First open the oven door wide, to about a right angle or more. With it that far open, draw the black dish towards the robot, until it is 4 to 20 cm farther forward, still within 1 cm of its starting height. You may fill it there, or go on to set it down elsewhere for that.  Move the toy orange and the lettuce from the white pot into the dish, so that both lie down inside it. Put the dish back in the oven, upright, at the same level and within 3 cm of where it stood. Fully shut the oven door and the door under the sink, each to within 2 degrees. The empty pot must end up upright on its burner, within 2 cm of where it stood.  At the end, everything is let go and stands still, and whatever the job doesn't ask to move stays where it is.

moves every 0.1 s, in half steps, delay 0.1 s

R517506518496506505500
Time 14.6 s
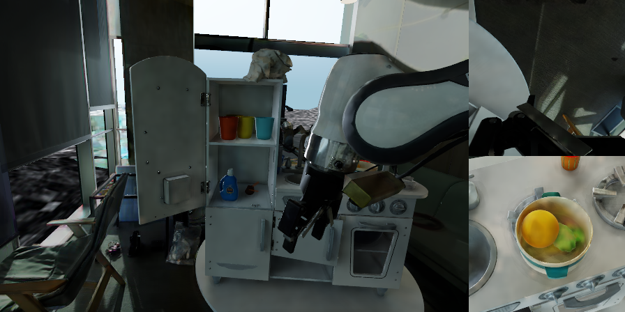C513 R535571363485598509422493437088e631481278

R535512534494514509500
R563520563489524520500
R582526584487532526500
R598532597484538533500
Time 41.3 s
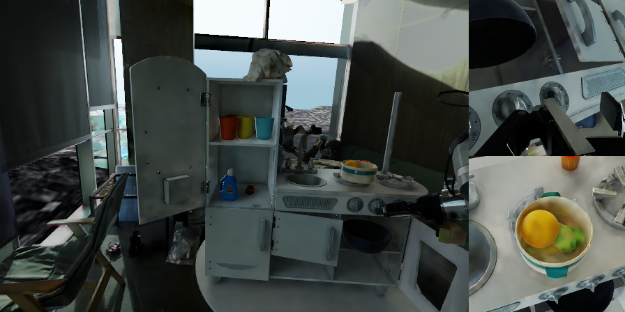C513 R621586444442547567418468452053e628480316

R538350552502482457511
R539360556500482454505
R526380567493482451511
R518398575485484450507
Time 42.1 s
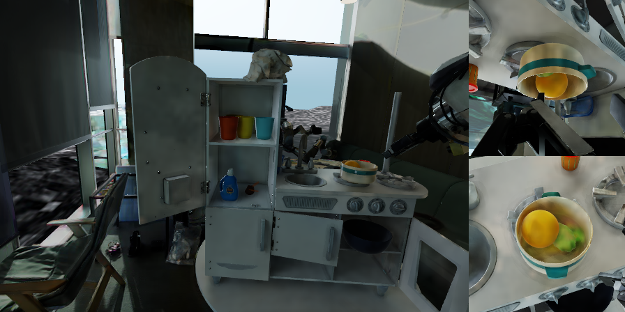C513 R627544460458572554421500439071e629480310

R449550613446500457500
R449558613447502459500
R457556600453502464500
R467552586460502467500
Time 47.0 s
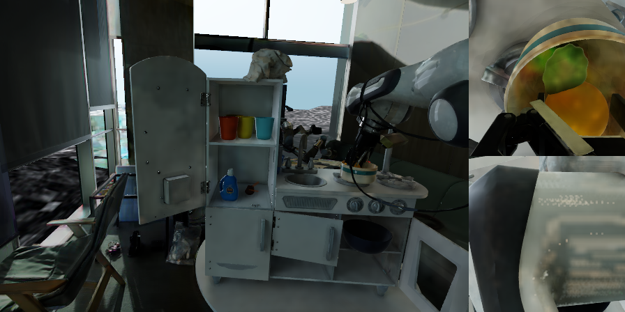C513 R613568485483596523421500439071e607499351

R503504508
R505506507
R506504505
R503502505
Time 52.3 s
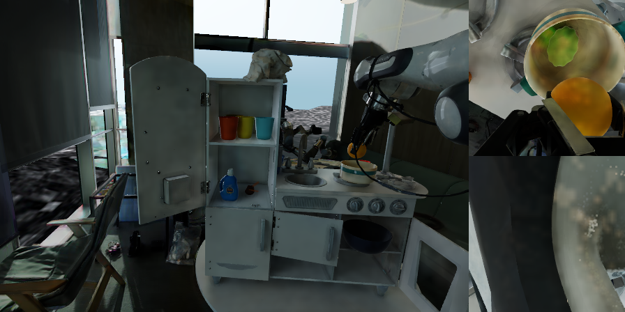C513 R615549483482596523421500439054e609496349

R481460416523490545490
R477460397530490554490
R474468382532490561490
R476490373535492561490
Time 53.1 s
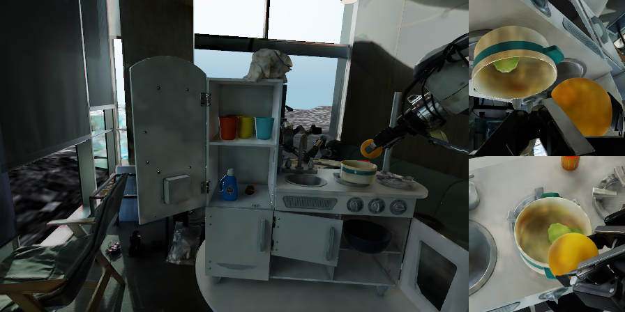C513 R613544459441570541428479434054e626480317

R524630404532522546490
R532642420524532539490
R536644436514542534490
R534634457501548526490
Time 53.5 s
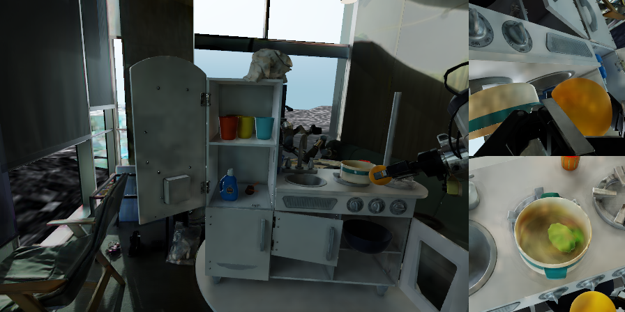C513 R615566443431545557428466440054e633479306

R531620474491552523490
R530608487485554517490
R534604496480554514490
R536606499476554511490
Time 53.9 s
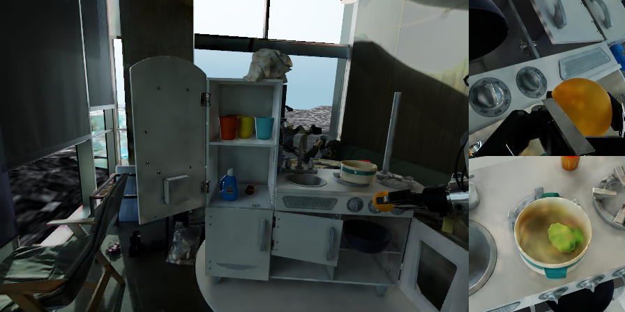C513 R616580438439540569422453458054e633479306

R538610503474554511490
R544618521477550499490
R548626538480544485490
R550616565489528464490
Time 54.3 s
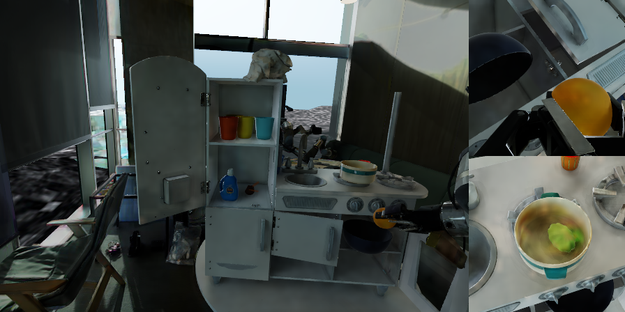C513 R618594437453544577420442484054e629480313

R551604591495512447490
R552590610502500436490
R554582621505496429490
R554580621506492428490
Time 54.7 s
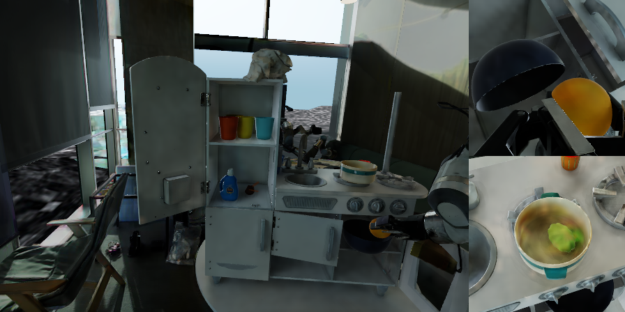C513 R621606446466552578410457489054e617483327

R553578619507492425490e399584625
R552576615505496433490e407590615
R550574611504500442490
R547574604501508458490
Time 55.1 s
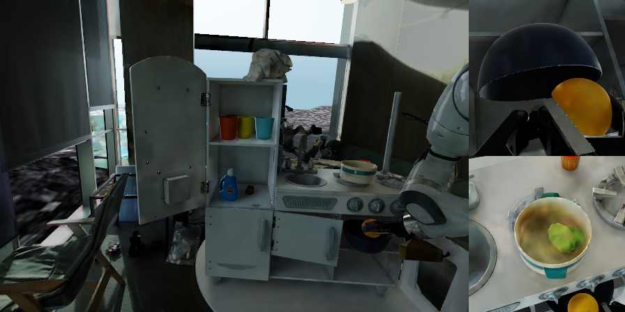C513 R624614460477557579403485483054e605492341

R545572600498516470490
R540572597497522478490
R537570593498526482490
R536566587496526488490
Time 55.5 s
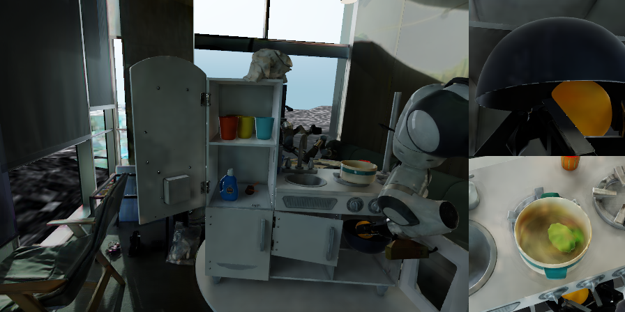C513 R625622472487559580401496487054e596503352

R533560579496524491490
R534546559497518492490
R533530541500514493490
R534518525500512493490
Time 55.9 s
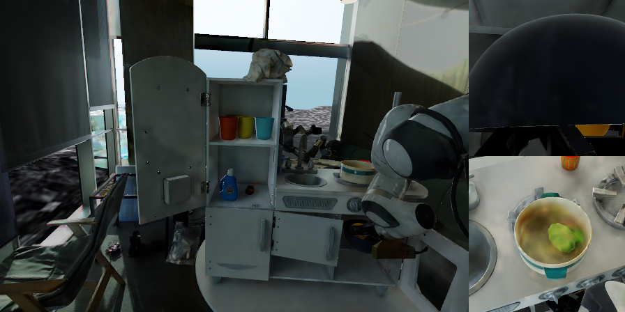C513 R626629481494560579400498494054e592513359

R533510516500510493490
R530506511501510494516
R528506510501508494516
R523508509499506496516
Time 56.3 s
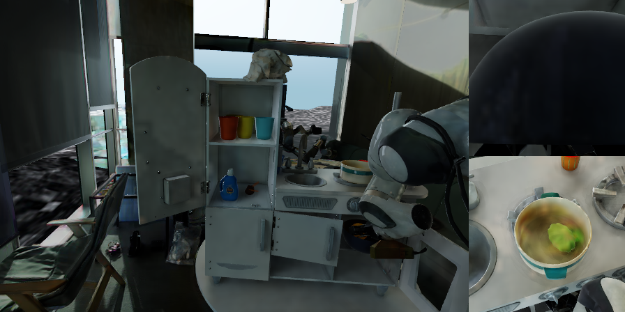C513 R627630482496560580400498497056e591515360

R519506506499502496512
R511504505
R504502502e491506501
Re491504497
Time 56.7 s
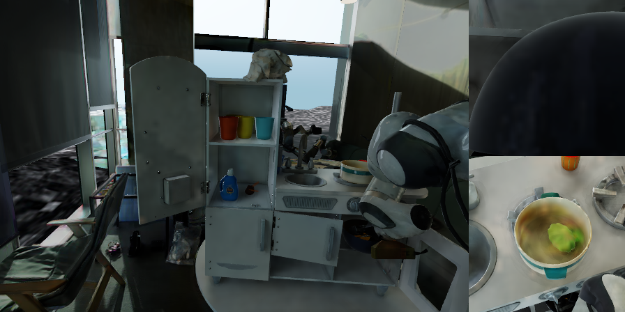C513 R630631483499561579400499499070e591516361

R496498498
R495496496
R493496497
R495498496
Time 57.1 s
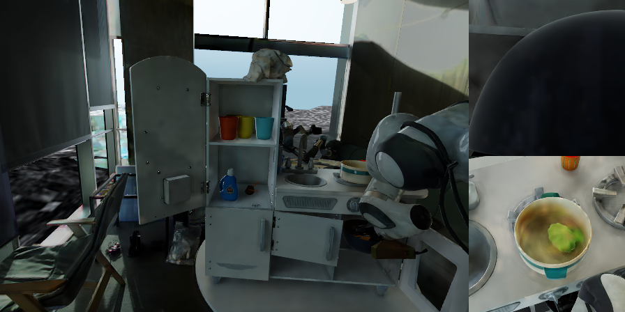C513 R630631484499561580400500498070e591517362

R497500495
R498502494
R501502494
R501502494
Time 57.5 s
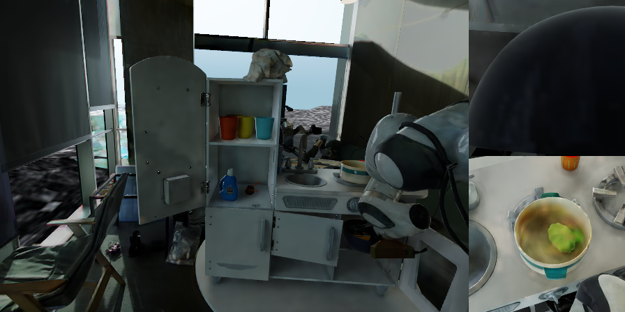C513 R630631484499561580400500498070e590517361

hold
hold
hold
R496498501
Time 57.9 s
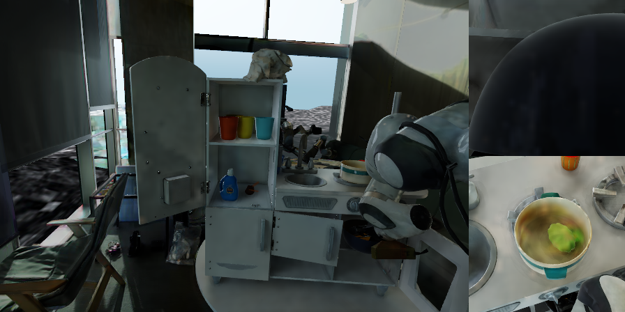C513 R630631483499561579400500499070e590517361

hold
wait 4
R496480481502494506500
R491464462502490513500
R488436426499482523500
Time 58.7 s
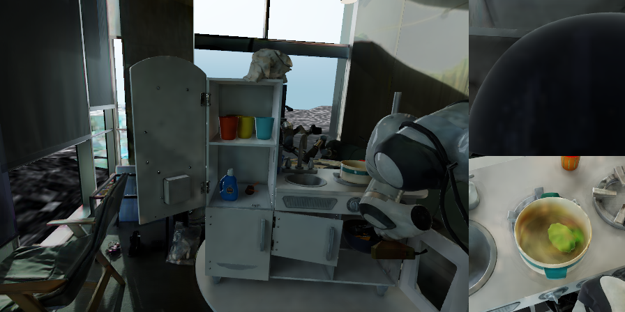C513 R629631483497560580400499497070e591515360

R486410395497478531500
R491392368491482536500
R498384349486488539500
R496376343481494542500
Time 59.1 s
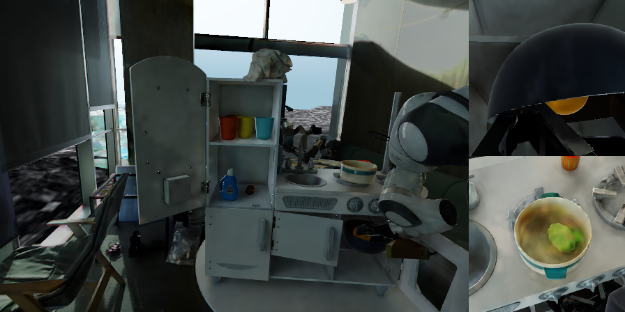C513 R629623471483563576401487489070e598503352

R490370344480496545500
R478356377485500552490
R474344409490506556490
R470328446494506555484
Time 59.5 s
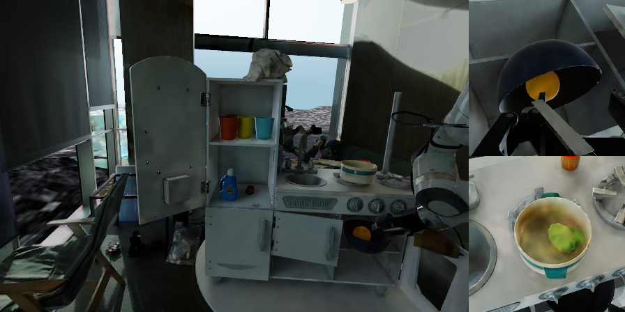C513 R628606449466566567408461492060e615486331

R470318470496504551493
R481312496503494529491
R493312515507484507500
R506324530513474484500
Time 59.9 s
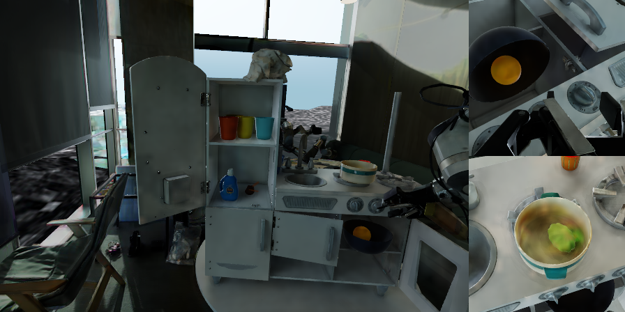C513 R624583446452561563418444492050e627480313

R515334543517470469500
R519348555518468459500
R521360563513468452500
R517378571505472448500
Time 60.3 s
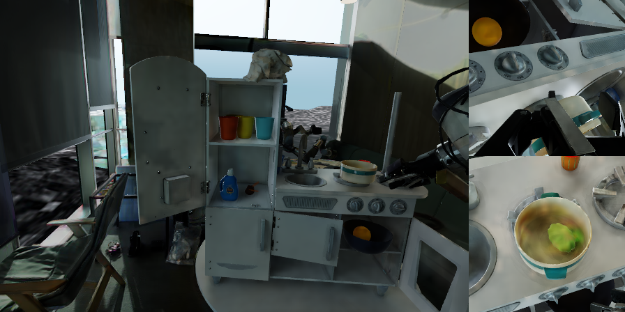C513 R624564450451564559414456475050e632479305

R513394576500476444500
R509420581489484442500
R506444586484492441500
R502470591475500442500
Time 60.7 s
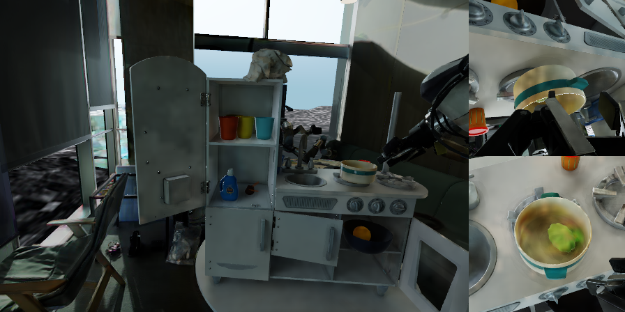C513 R623549456463578550409481463050e628479309

R499486593470506443500
R497498594469510444500
R495504595470514446500
R494506594469516448500
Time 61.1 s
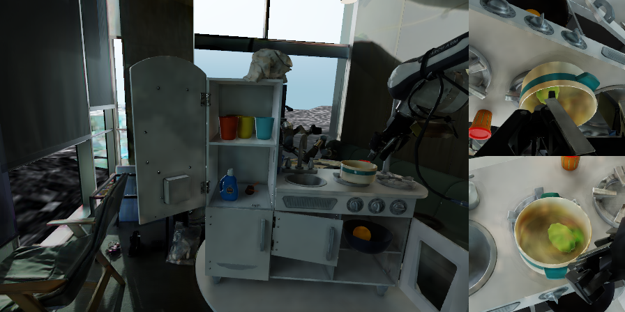C513 R621550462484591537406497466050e622481319

R490504592470516450500
R488498586477512455500
R489494580480510460500
R495490567489506474500
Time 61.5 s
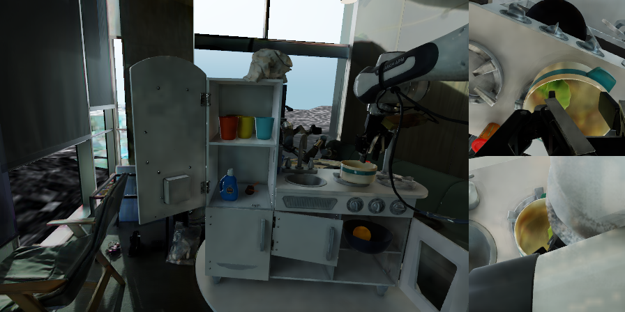C513 R619553469507598521405513471050e612487335

R502484552498504482500
R507482542502502489500
R510478529503500493500
R509478523
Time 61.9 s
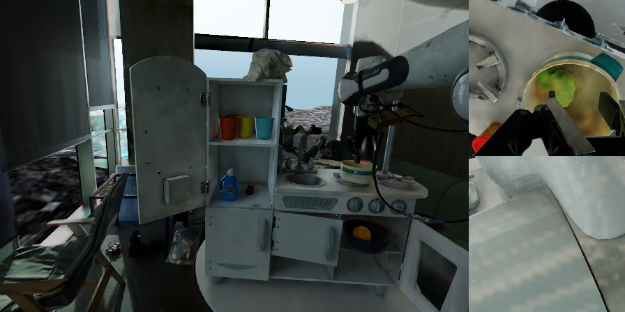C513 R618554474515598516406519472050e608493343

R508480522
R504484519
R502492513
R500498510
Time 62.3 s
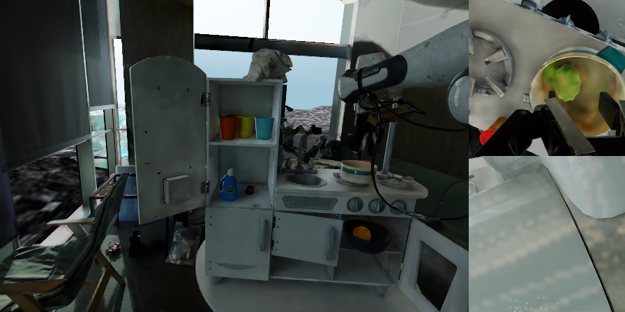C513 R619551476516597517406521473050e607493345

R498502504
hold
hold
hold
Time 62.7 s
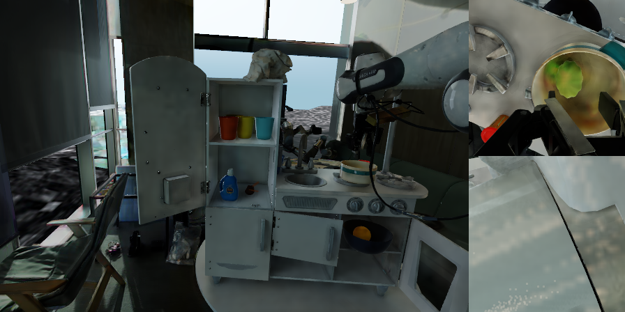C513 R619552477517597517406521473050e607494346

hold
hold
R499498496
R498498497
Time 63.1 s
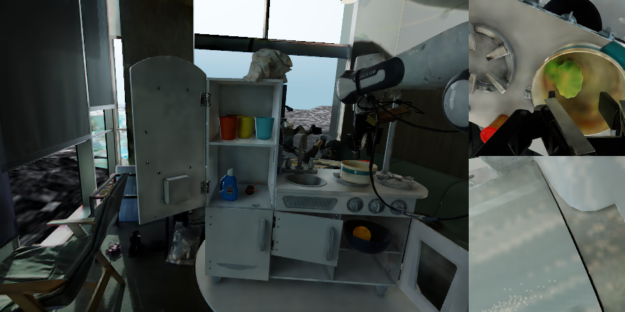C513 R619552477517597517406521472050e607494346

R498498497
R498498497
R499498496
R499498496
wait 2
R501502497
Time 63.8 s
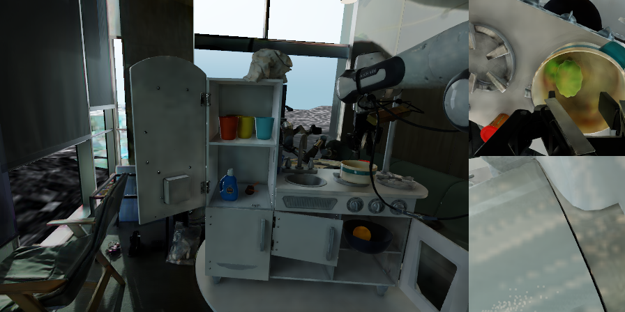C513 R619551477517597517406521472050e607494346

R501504497
R501504497
R503520501
R505538504
R508558512
R511574519
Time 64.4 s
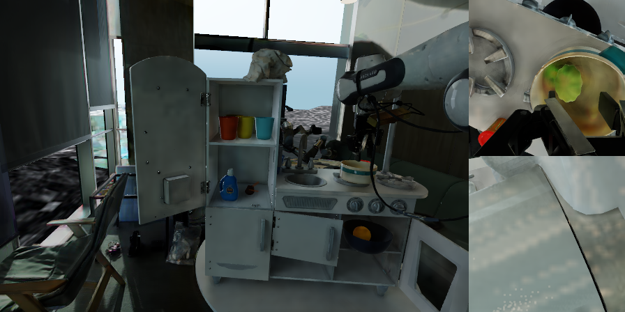C513 R619554476517597516406521472050e607494346

R510582525
R510586529
R509574530
R508562529
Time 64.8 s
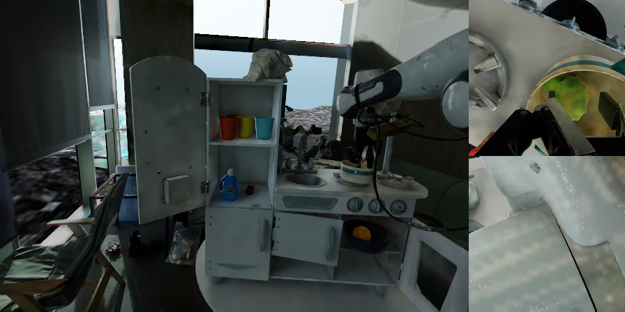C513 R621564477518597515406521472050e607495347

R504538527507500503500
R501520523507502503500
R499508520507502503500
R498504518505502504500
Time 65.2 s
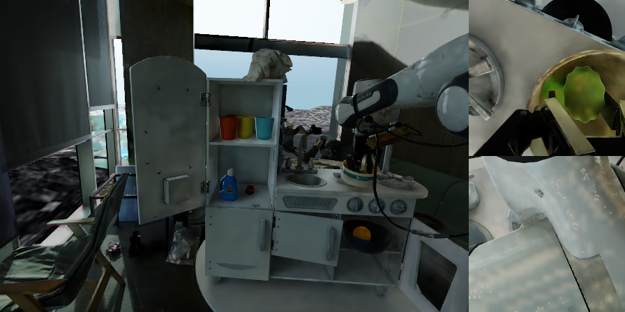C513 R622570478518597515407522472050e606496348

R498504518
R498504518
R501504516
R505504514
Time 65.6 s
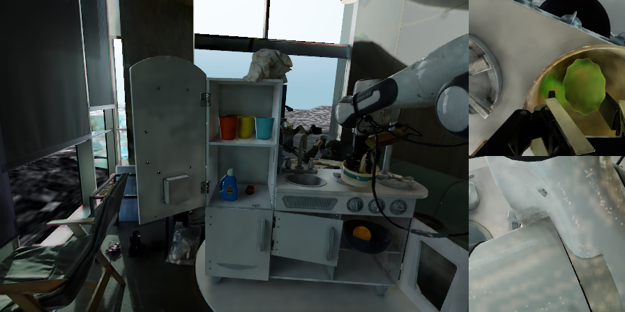C513 R621570479516597517406520472050e606496348

R504504509
R502502506
R499500506
R498498504
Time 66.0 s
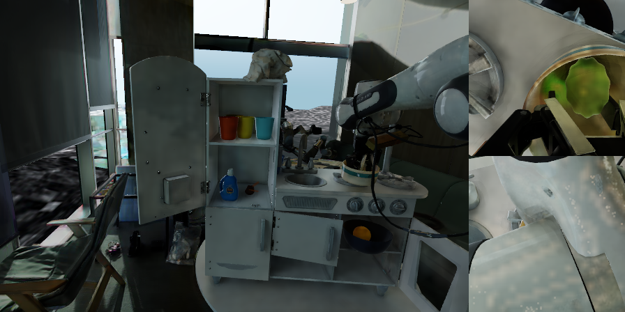C513 R622571480516597517406520473050e606497349

R497496502
hold
hold
hold
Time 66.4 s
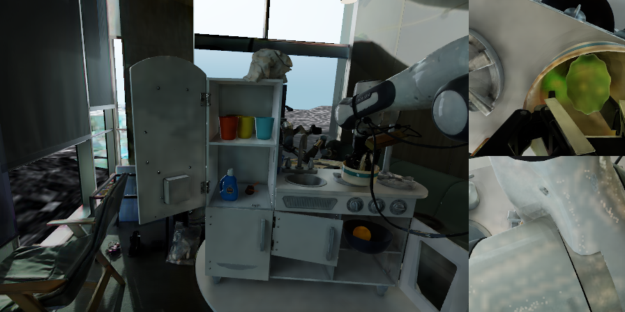C513 R622571481516597518406521473050e606497349

hold
R499500496
R499500496
R499500496
R501500497
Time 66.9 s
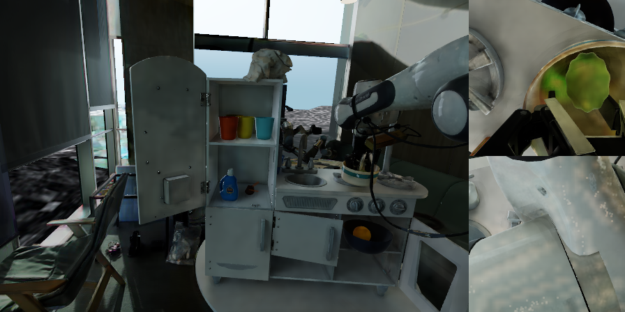C513 R622571481516597518406521473050e606497349

hold
hold
hold
hold
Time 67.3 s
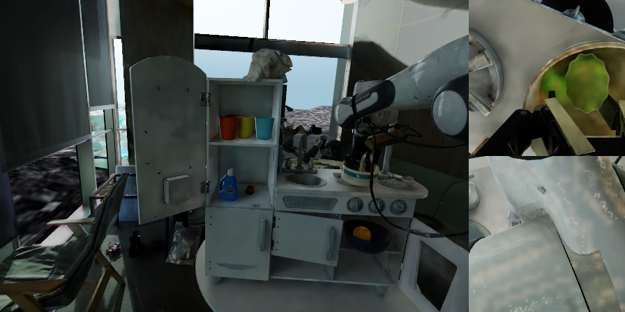C513 R622571480516597517406521473050e606497349

R496500508503498505500
R490500514508498512500
R485500525514496517492
R484500533520494522492
R484502533523494526482
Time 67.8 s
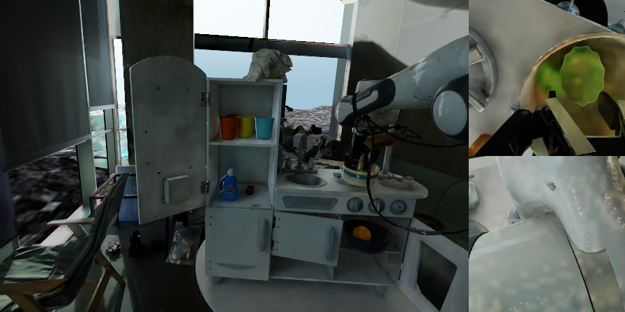C513 R620570482511597520405516472045e606497349

R482504530522494529489
R480504524521494527483
R479502519520494525492
R481498518516496520490
